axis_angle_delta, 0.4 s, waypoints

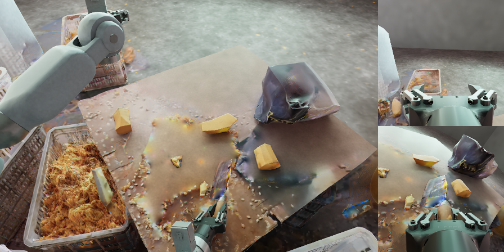R 519 -166 115, 84 -26 -48, -2 -89 45, 27. L 907 280 483, 86 41 -29, 43 -90 0, 94. Camera 187 -134 866, 63 13 -76, 20 -98 0

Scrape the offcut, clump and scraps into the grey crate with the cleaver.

right position: -0.1 -0.6 -0.8; rotation: 0.31 0.05 -0.95 1.6; gripper: 0.0
left position: 0.0 0.0 0.0; gripper: 9.4
